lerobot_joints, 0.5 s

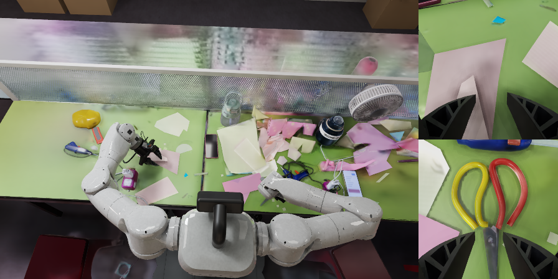R joints -24 -15 -11 -132 138 -26 -77, 283 -276 36, 22 -25 -94, -74 -67 0, 34. L joints 31 -36 -19 -55 -20 -21 -84, 422 312 40, -14 -54 -83, -97 25 0, 48. Camera -131 25 1212, 51 2 -86, 5 -100 1
{"right_j1.pos": -23.8, "right_j2.pos": -15.3, "right_j3.pos": -11.5, "right_j4.pos": -131.9, "right_j5.pos": 138.2, "right_j6.pos": -25.5, "right_j7.pos": -77.5, "right_grip.pos": 38, "left_j1.pos": 31.0, "left_j2.pos": -35.8, "left_j3.pos": -18.6, "left_j4.pos": -55.4, "left_j5.pos": -20.4, "left_j6.pos": -21.2, "left_j7.pos": -84.2, "left_grip.pos": 53}

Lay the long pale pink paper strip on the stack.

{"right_j1.pos": -23.4, "right_j2.pos": -15.3, "right_j3.pos": -11.9, "right_j4.pos": -131.9, "right_j5.pos": 138.4, "right_j6.pos": -25.6, "right_j7.pos": -77.3, "right_grip.pos": 40, "left_j1.pos": 31.4, "left_j2.pos": -36.6, "left_j3.pos": -18.0, "left_j4.pos": -54.7, "left_j5.pos": -20.3, "left_j6.pos": -21.7, "left_j7.pos": -83.2, "left_grip.pos": 53}
